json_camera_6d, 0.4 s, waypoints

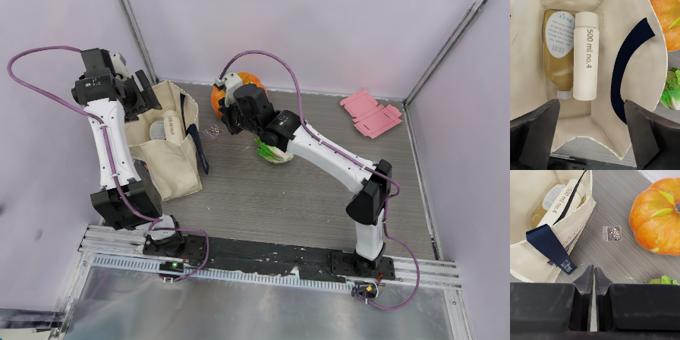R -89 -154 811, -62 -38 68, 73 -58 35, 3. L -319 -176 804, 1 -20 98, 91 -41 -9, 75. Camera 929, 2 -49 -87
{"right": {"position": [-0.089, -0.154, 0.811], "rotation": [-0.265, -0.719, -0.643, 0.735, -0.582, 0.349], "gripper": 0.003}, "left": {"position": [-0.319, -0.176, 0.804], "rotation": [-0.416, -0.891, -0.180, 0.909, -0.406, -0.095], "gripper": 0.075}}

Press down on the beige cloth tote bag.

{"right": {"position": [-0.180, -0.128, 0.779], "rotation": [-0.265, -0.638, -0.723, 0.566, -0.710, 0.419], "gripper": 0.002}, "left": {"position": [-0.321, -0.178, 0.798], "rotation": [-0.406, -0.893, -0.193, 0.914, -0.396, -0.090], "gripper": 0.075}}
